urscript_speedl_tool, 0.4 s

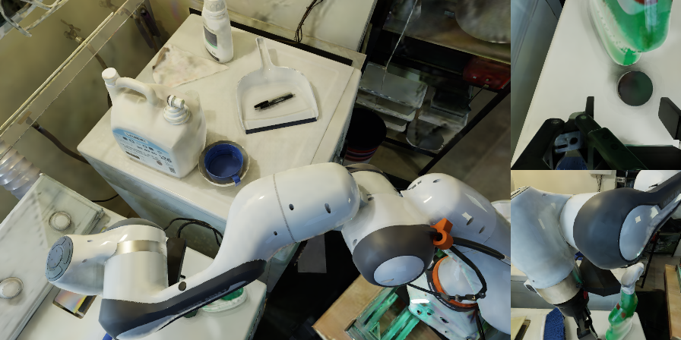R -186 829 99, 34 94 -3, -11 1 -99, 65. Camera 969, 0 89 46, 100 0 0

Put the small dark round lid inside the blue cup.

speedl(in_tool([-0.022, 0.030, 0.045, 0.00, 0.02, -0.02]), a=5)
rq_move(65)
